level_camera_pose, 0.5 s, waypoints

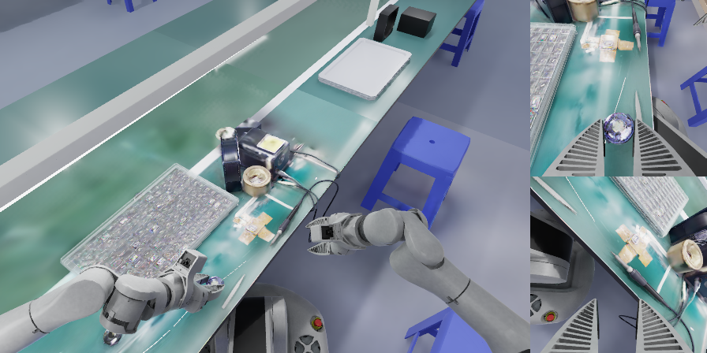R 136 857 531, -39 82 42, -5 -48 88, 54. L -135 887 408, 31 82 48, 85 -1 -53, 42. Camera 951, 0 75 66, 100 0 0
R534714383461582542495452588054 L466722352531582548585499447042

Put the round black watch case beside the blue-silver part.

R531713392466588533470457585055 L470721368532581549584500445031
